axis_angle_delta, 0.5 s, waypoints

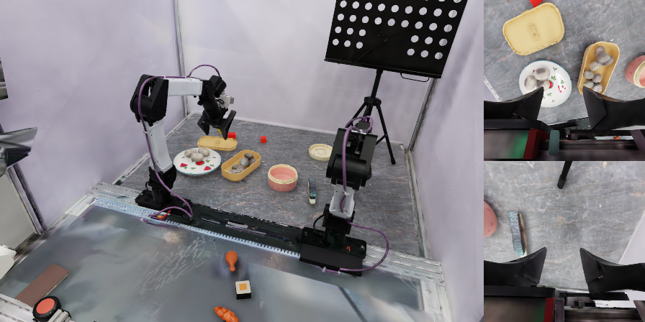R 257 -323 92, 56 4 -83, 18 -98 7, 76. L 328 221 145, 45 -10 -89, -18 -98 2, 84. Camera -778 -256 817, 79 26 -56, 32 -95 0

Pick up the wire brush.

right position: 1.0 6.2 -5.6; rotation: 0.40 -0.91 0.05 19.1; gripper: 5.5
left position: 0.8 -11.0 -2.6; rotation: 0.45 0.68 0.58 20.8; gripper: 6.1
